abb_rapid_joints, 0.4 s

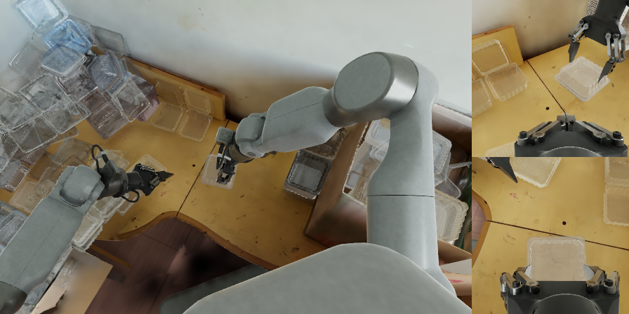R joints 47 67 -126 92 106 -14 -5, 524 -117 79, 22 26 -94, 84 -54 4, 86. L joints 5 -49 46 -77 -36 18 42, 541 31 118, 17 -72 -67, -97 -23 0, 0. Camera 99 -9 1080, 40 -15 -90, -35 -94 0
T_ROB_R: MoveAbsJ [47.1,66.8,-125.8,91.5,105.7,-14.3,-5.1], vmax, fine, tool0;
T_ROB_R: g_MoveTo 85.5;
T_ROB_L: MoveAbsJ [4.9,-48.9,46.0,-76.8,-36.0,18.2,41.5], vmax, fine, tool0;
T_ROB_L: g_MoveTo 0.0;

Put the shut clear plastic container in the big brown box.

T_ROB_R: MoveAbsJ [45.1,60.6,-122.5,102.3,109.4,-0.4,15.4], vmax, fine, tool0;
T_ROB_R: g_MoveTo 82.6;
